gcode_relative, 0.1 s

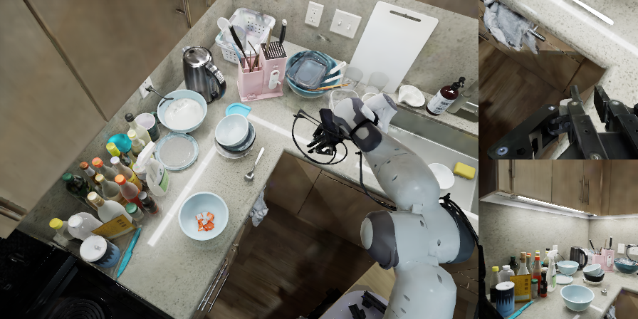R 595 -388 283, 34 44 -83, 84 -54 6, 20. Camera 317 216 1331, 36 -30 -89, -64 -77 0

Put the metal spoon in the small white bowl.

G91 G1 X16.0 Y17.9 Z-8.4 A1.4 B-1.2 C2.4 S32.0
